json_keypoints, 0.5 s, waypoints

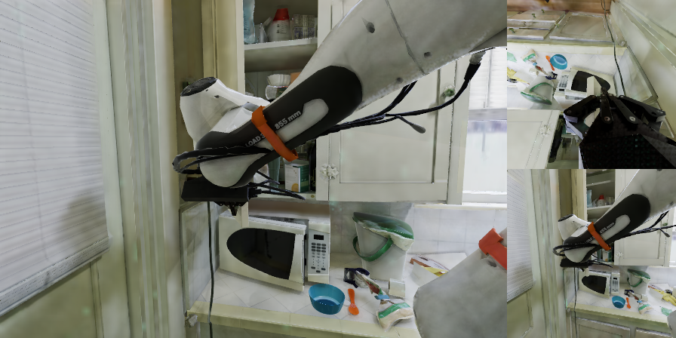R 498 143 383, 42 -42 -81, 68 74 -3, 0. Camera -71 434 560, 85 -52 -10, -53 -85 -1
{"arm": {"points": [447.9, 192.8, 479.9, 491.6, 135.6, 383.4, 505.1, 150.4, 382.9]}}

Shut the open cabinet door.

{"arm": {"points": [429.2, 3.7, 481.4, 484.8, -46.2, 387.0, 496.2, -29.5, 387.1]}}
